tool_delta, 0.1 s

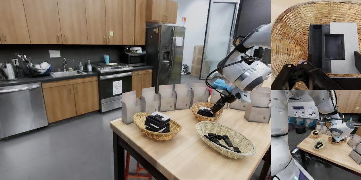R 436 381 776, -42 85 32, 60 0 80, 72. Camera 423, 0 31 95, 100 -1 0

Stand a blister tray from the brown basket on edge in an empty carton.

R504500494500500500490
